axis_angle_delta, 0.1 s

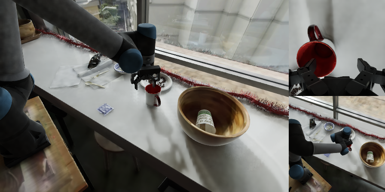R 548 -121 127, 0 0 -100, -87 50 0, 85. Camera 145 -541 589, 51 54 -67, 74 -67 2

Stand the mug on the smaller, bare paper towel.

position: 0.1 -0.2 -1.6; rotation: 0.57 0.42 0.70 0.1; gripper: 4.5
